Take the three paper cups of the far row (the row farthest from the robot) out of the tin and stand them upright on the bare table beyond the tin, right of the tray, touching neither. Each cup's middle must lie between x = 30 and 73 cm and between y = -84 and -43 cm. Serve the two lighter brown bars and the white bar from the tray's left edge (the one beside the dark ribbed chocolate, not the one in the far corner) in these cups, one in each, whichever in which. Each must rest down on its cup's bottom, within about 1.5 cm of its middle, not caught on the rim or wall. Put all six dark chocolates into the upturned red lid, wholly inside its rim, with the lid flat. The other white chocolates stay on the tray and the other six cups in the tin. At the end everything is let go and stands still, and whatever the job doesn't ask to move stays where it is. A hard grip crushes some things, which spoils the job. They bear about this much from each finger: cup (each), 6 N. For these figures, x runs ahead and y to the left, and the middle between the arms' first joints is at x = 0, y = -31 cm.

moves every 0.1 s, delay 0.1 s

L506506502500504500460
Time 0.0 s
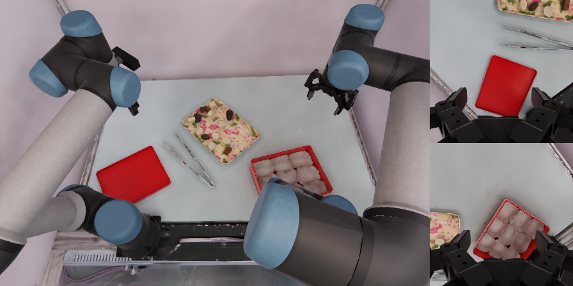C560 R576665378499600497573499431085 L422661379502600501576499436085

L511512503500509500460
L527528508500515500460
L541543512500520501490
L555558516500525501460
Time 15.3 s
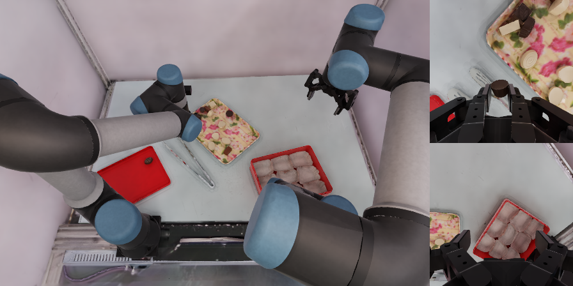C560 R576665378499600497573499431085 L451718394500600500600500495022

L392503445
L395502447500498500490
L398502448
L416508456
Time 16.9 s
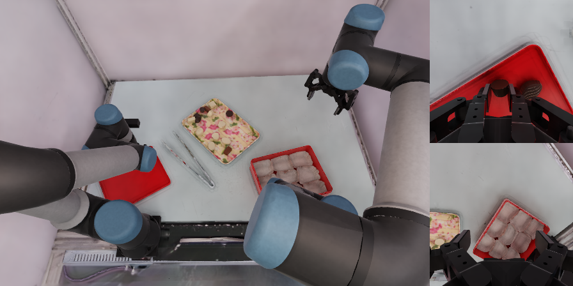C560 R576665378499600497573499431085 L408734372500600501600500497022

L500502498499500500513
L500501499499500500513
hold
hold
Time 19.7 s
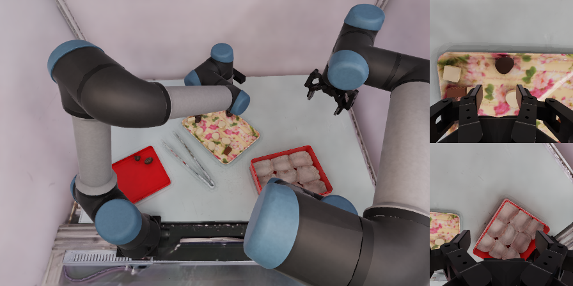C560 R576665378499600497573499431085 L503722425500600500567500426045

L515500507
L508499503
L505499501
L503499501
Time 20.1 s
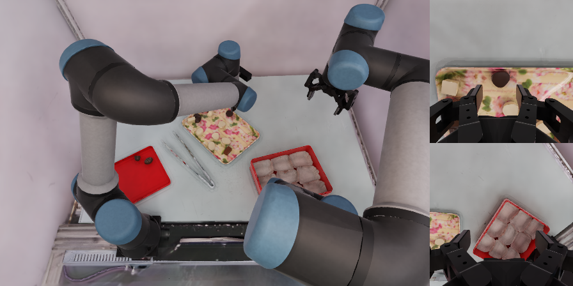C560 R576665378499600497573499431085 L505722427500600499567500426045

hold
hold
hold
hold
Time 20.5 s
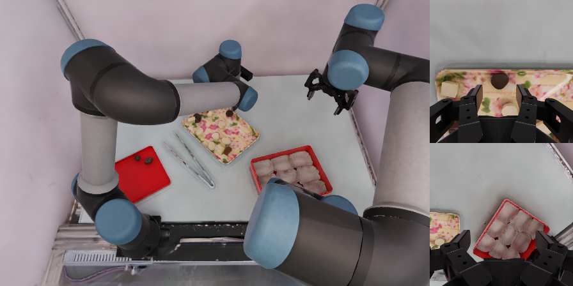C560 R576665378499600497573499431085 L506722427500600500567500426045

hold
L499508499
L498516499500501500500
L498528499
L499538499
L499537499
L499533499
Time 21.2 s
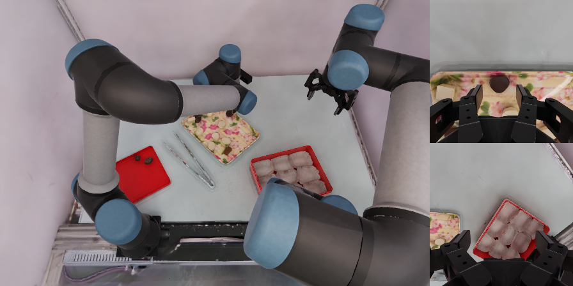C560 R576665378499600497573499431085 L506729427500600500567500425045

L499523499
L499515499
L499509499
L499506499
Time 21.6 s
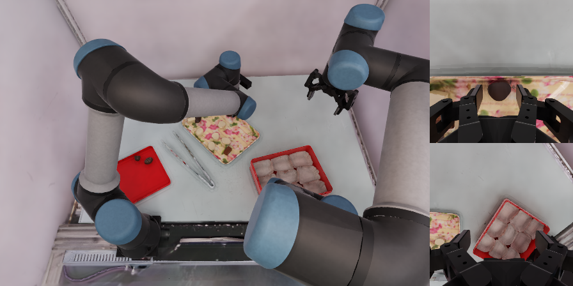C560 R576665378499600497573499431085 L506734427500600500567500425045

L499503499500501500460
L499501500500501500460
L499500500500501500460
hold
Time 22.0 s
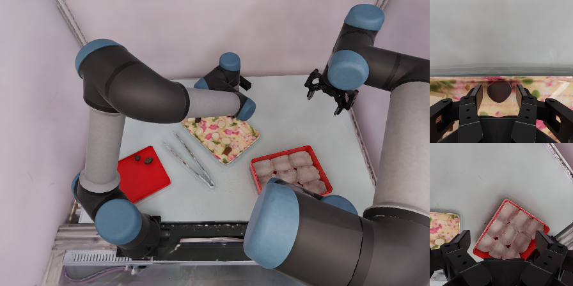C560 R576665378499600497573499431085 L506735427500600500566500425034

L500498500500500500462
L500498500500500500470
L500498500500499500470
L500490500500499500470
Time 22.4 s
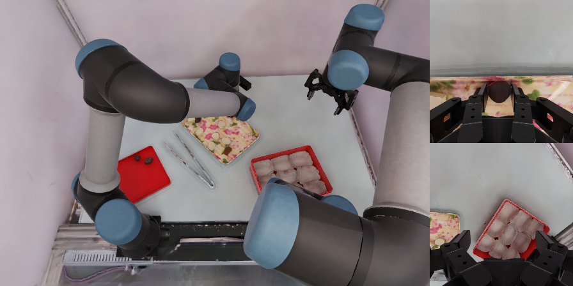C560 R576665378499600497573499431085 L505734426500600499566500425030

L500481500
L495463497
L491448494
L474450482
L458457471501501499490
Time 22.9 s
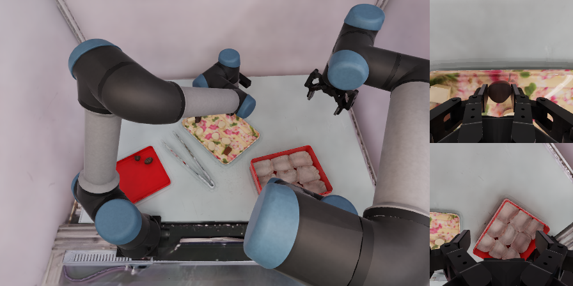C560 R576665378499600497573499431085 L503725424500600499566500425030

L440470458
L426481448
L417489441501502500490
L412494438
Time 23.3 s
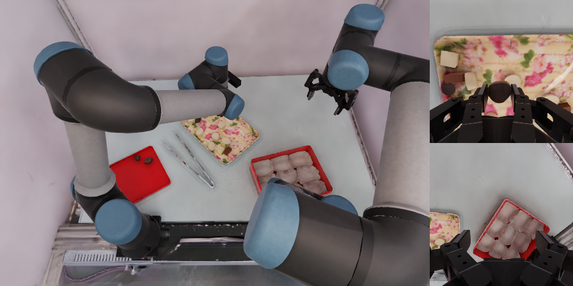C560 R576665378499600497573499431085 L487720412500600499565500424030

L410496436501502500490
L409497435
L409498435500502499490
L409498435500502499490
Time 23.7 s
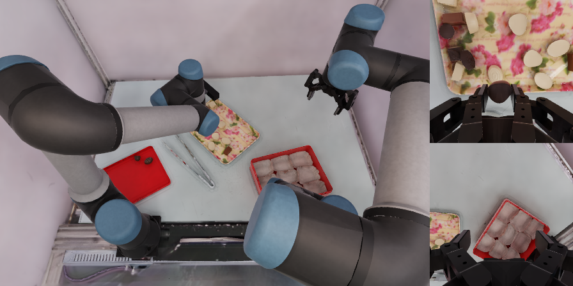C560 R576665378499600497573499431085 L465719396499600499564500423030

L409499435500502499490
L409499435501502499490
L409499434
L409500434501502500490
